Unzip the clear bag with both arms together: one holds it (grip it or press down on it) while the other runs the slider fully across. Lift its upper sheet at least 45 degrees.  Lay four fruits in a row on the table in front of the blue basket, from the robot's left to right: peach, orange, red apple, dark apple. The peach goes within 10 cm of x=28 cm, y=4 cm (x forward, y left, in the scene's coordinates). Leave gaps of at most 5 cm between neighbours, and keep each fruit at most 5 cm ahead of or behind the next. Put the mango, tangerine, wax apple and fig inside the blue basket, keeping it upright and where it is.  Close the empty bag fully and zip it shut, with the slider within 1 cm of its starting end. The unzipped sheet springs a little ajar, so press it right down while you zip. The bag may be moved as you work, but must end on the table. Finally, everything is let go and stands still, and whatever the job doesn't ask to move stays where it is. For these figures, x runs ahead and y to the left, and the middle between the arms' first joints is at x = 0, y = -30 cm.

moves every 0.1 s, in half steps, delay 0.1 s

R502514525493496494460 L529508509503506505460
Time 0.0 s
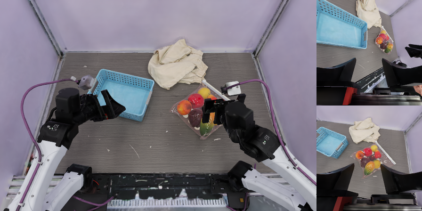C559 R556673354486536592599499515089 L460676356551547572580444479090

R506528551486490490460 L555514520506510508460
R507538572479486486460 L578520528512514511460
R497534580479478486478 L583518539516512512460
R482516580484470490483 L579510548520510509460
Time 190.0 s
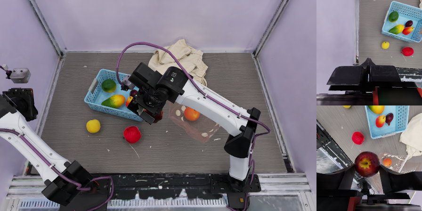C559 R495676348468591527546490588075 L394662344493573568600506504000

R488528524520486501490
R493552519519482497490
R491528518518484500490
R489520520520482503490
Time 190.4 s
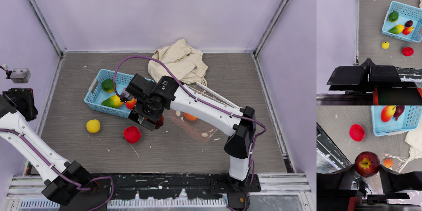C559 R497687347474594524540488591075 L394662344493573568600506504000

R486520523521482505490
R493544519518480500490
R494528517516484502490
R491526520517482504490
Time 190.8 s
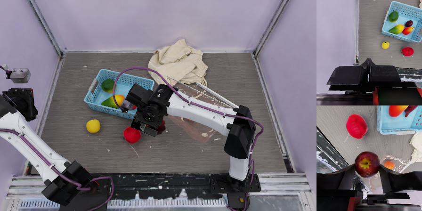C559 R499699346480596520530486594075 L394662344493573568600506504000

R488532524516478504490
R495556519513476499490
R493538519512480501490
R486540521512478501490
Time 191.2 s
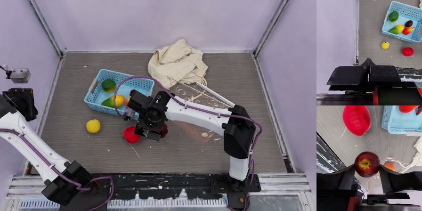C559 R501707345483597518521485597075 L394662344493573568600506504000

R482542524510478500490
R484550523509478498490
R489550520507480496490
R489540518507482498490
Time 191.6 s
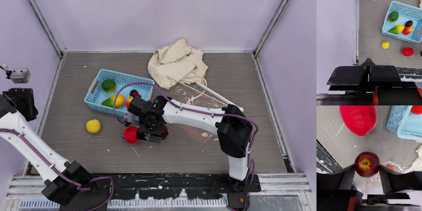C559 R501715346487598516512485598075 L394662344493573568600506504000

R487522519508486502490
R485516519509490506490
R485514519510494509490
R485516517510496509490
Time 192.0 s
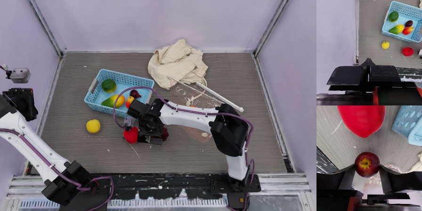C559 R502719346488598515507486599075 L394662344493573568600506504000

R485516519510496509490
R483510520510496509490
R483510518508496508490
R485512519509498506490
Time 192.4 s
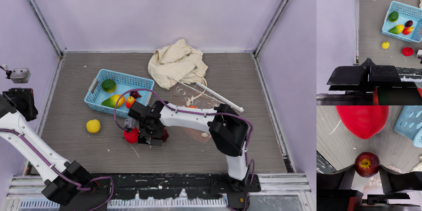C559 R501721346487598515507485599075 L394662344493573568600506504000

R487510517509498506490
R487506517509498506490
R489502518509498506514
R489500518509498506514
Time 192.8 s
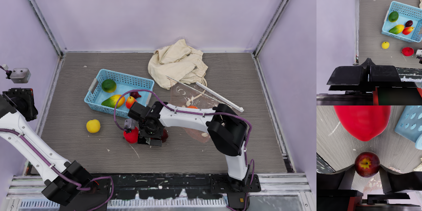C559 R501722346487598515507486599076 L394662344493573568600506504000

R489500518509498506513
R490500516509498506500
R492500517509498504500
R493496513507498504500
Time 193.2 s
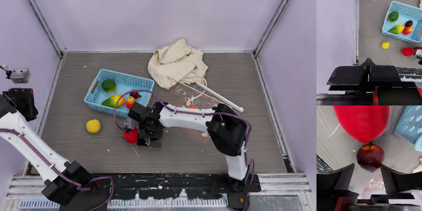C559 R500723347485598516506485599088 L394662344493573568600506504000

R495494511505500503500
R500494508
R503494505
R503496503
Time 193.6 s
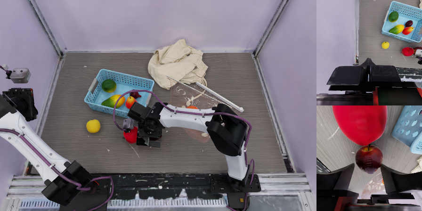C559 R499723348484597518505483598088 L394662344493573568600506504000

R502494500
R502494500
R502496500
R502496500
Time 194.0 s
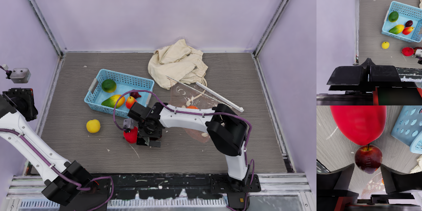C559 R499723348484597518505482598088 L394662344493573568600506504000

R500496498
R500496498
R500496498
R502496500
R500496498
R500496498
R506456493
R511418488
R512374486502506509500
R502340490506514518500
R496330491508520527500
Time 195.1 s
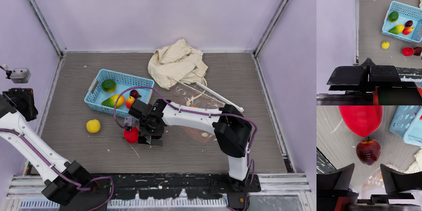C559 R501713347483597519506482598088 L394662344493573568600506504000

R496334491506526526500
R497344495504528526500
R498350500502528523500
R505352505504530526500
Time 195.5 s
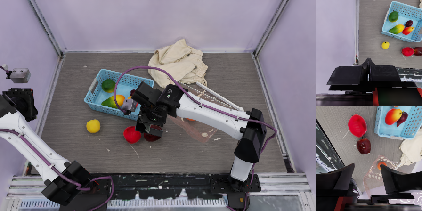C559 R500687347470592526519479596088 L394662344493573568600506504000

R512352511504532526500
R524354520505534528500
R534354531505536530500
R550370547502540532500
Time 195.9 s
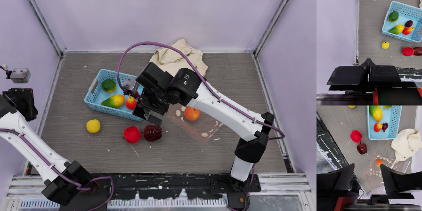C559 R501660349458583536536479591088 L394662344493573568600506504000

R562384557500542533500
R563426561496536526500
R555454559490530522500
R546472555489524520500
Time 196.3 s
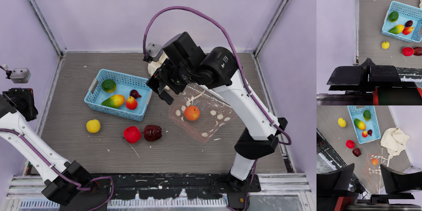C559 R513642359454574549557482580088 L394662344493573568600506504000

R521484538489514518500
R520494544487512517500
R522504551485510517500
R536502564485514521500
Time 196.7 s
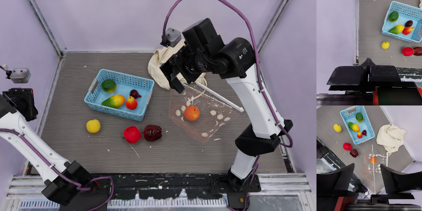C559 R521639364454572552565488575088 L394662344493573568600506504000

R523502555489510518500
R518510554488506516500
R519518556486504515500
R529524567485506517500
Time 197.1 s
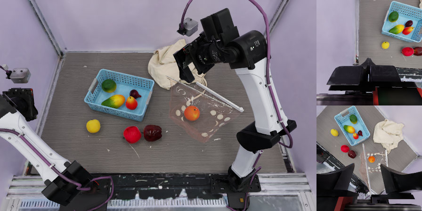C559 R530638372454572552573497568088 L394662344493573568600506504000

R524524562486506513500
R521532557487502511500
R517544558483500510500
R527552564481502510500
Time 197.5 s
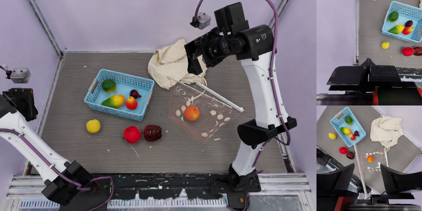C559 R538641379455573552578504562088 L394662344493573568600506504000

R522548559484504508500
R519560554480502505500
R519566550478502505500
R526576554476502506500
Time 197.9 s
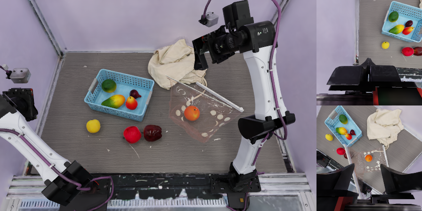C559 R545646385457576549582509557088 L394662344493573568600506504000

R523568549478502505500
R519578542479502503500
R512584534477502502500
R515594531475504502500
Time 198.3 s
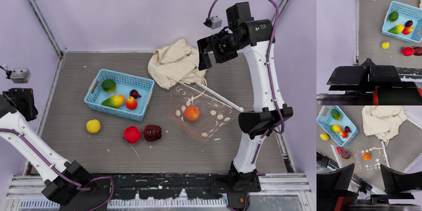C559 R551657389461583541585515551088 L394662344493573568600506504000

R512568534484504504500
R505572528485504502500
R499582520484504500500
R497600512478506497500
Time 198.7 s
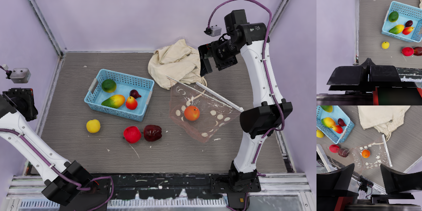C559 R554666390464587534587518547088 L394662344493573568600506504000

R499576514484506498500
R494566509488508497500
R489568501489510495500
R486588488483510492500
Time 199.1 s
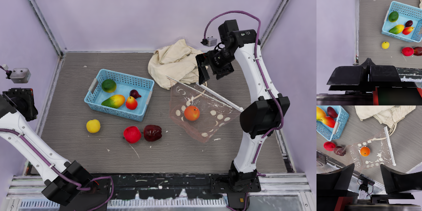C559 R555680388468592523589520542088 L394662344493573568600506504000

R486564490489508493500
R476550490495506495500
R470548486495506495500
R468558478492508492500
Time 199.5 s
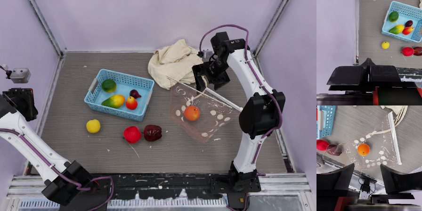C559 R554691384474595515590519538088 L394662344493573568600506504000

R471550483493508494500
R476546490493508494500
R478538497495508495500
R480538499495506495500
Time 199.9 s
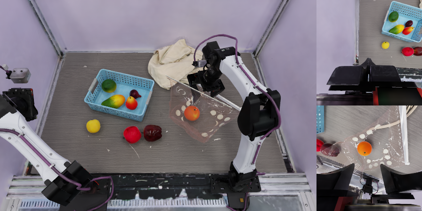C559 R551699380478597509592517535088 L394662344493573568600506504000

R478540497495506495500
R480540497493504496500
R484538498493504496500
R485536501493504496500
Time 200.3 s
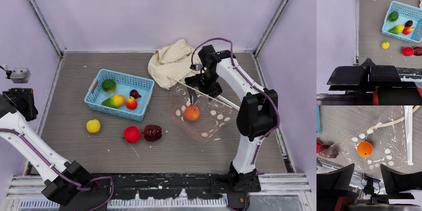C559 R549702378481598508593515534088 L394662344493573568600506504000

R485540501491504496500
R484542498489504495500
R484546496488504497500
R486542497488504497500
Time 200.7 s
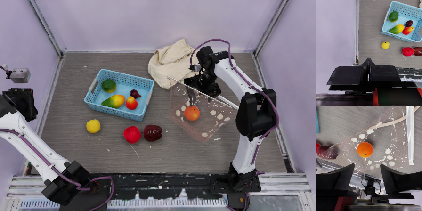C559 R548704378483598507593514533088 L394662344493573568600506504000

R488536497490502498500
R487530501492502498500
R487528501494502499500
R487526501494502499500
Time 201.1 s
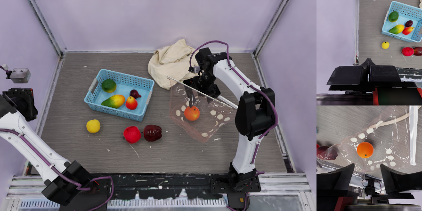C559 R548706378483598506594514532088 L394662344493573568600506504000

R489526501492502498500
R492524500492502498500
R494516500
R497502503
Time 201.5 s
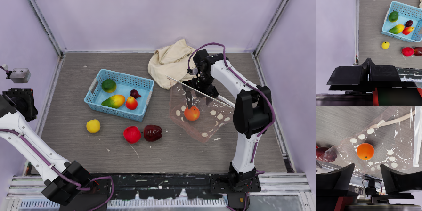C559 R547710377485599502594514531088 L394662344493573568600506504000

R497492503
R499492504
R499492504
R499492504
R499492504
R499492504
R499492504
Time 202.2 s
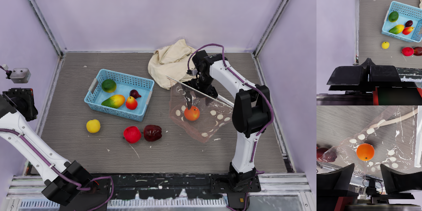C559 R547710378484599502594514530088 L394662344493573568600506504000

R500494502
hold
hold
hold
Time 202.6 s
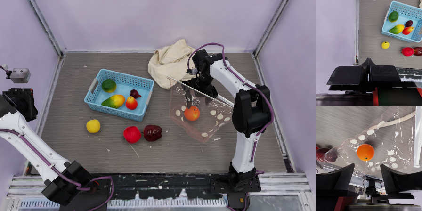C559 R547709378484599503594514531088 L394662344493573568600506504000

R488520499503498503500
R478540499507498504500
R478544499507498504500
R483550494
R487542501504502501500
R493538502
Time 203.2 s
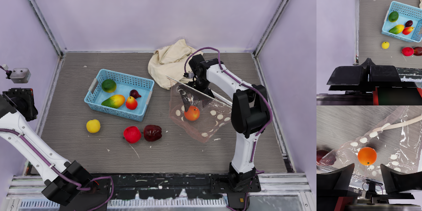C559 R544716378483599504593514533088 L394662344493573568600506504000

R495538497
R498542493
R499544489
R498536491
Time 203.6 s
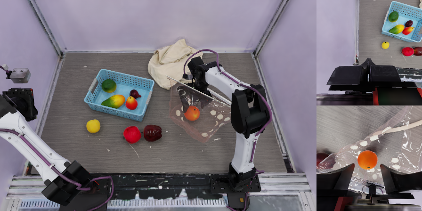C559 R543719378483598506593515532088 L394662344493573568600506504000

R498534493494502499500
R500536490494502499500
R501540488492502498500
R502544484491502496500
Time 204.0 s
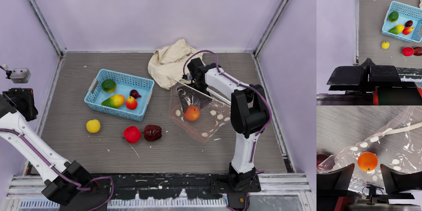C559 R543720378482598507593515532088 L394662344493573568600506504000

R502544482489502495500
R502540482491502496500
R504536483491502496500
R506532485491502496500
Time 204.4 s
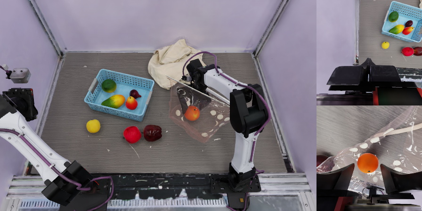C559 R542722378482598506594515532088 L394662344493573568600506504000

R505530487492502498500
R505530487493500496500
R505526487492500498500
R504518491
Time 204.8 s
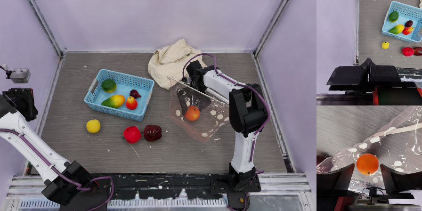C559 R542724377483598504594515532088 L394662344493573568600506504000

R501506496
R500500500
hold
hold
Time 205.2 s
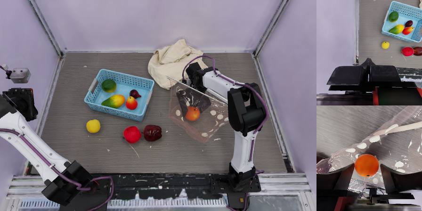C559 R543726376484599503594515531088 L394662344493573568600506504000

R500498500500500500462
R502498500500500500462
R502498500500500500473
R502498500500500500478
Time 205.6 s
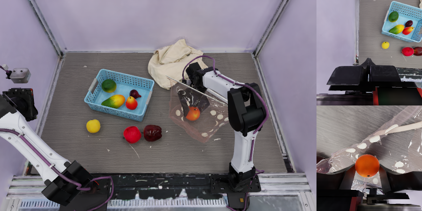C559 R543726376484599503594515531073 L394662344493573568600506504000

R502498500500500500478
R502498500500500500478
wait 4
R502474500
R504450499
R507408514513500507490
R506370532527500515490
R506344557540500522490
